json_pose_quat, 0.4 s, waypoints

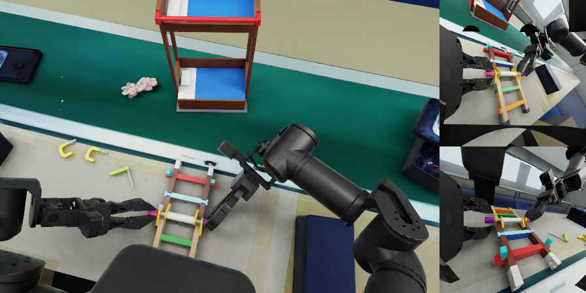R 246 13 39, -76 46 -46, 53 3 -85, 37. L 229 187 42, 36 -70 -62, -89 -6 -45, 22. Camera 126 -43 881, 38 10 -92, 25 -97 0
{"right": {"position": [0.246, 0.013, 0.039], "rotation": [0.487, -0.672, -0.527, 0.181], "gripper": 0.037}, "left": {"position": [0.229, 0.187, 0.042], "rotation": [0.106, 0.593, -0.677, 0.423], "gripper": 0.022}}

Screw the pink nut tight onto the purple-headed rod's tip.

{"right": {"position": [0.240, 0.008, 0.044], "rotation": [0.391, -0.691, -0.606, 0.053], "gripper": 0.038}, "left": {"position": [0.229, 0.186, 0.043], "rotation": [0.108, 0.594, -0.677, 0.420], "gripper": 0.000}}
